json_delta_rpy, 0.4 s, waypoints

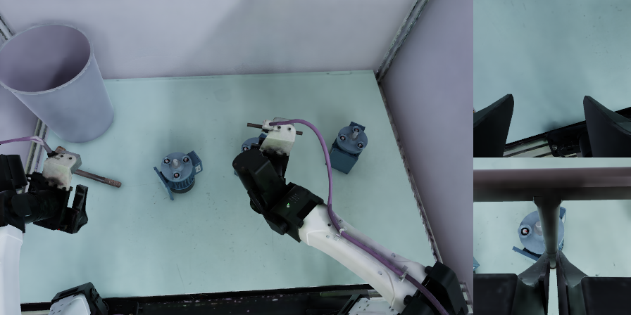R 349 -90 228, 92 -9 -37, -12 -99 -5, 7. L 199 355 175, 48 -12 -87, -25 -97 0, 70. Camera -41 -21 926, 47 0 -88, 4 -100 2

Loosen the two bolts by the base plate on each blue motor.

{"right": {"position": {"x": -2.3, "y": -17.4, "z": -18.1}, "rotation": {"roll": -3.6, "pitch": 0.3, "yaw": -3.7}, "grip": 0.00}, "left": {"position": {"x": -0.2, "y": -0.1, "z": -0.1}, "grip": 0.78}}
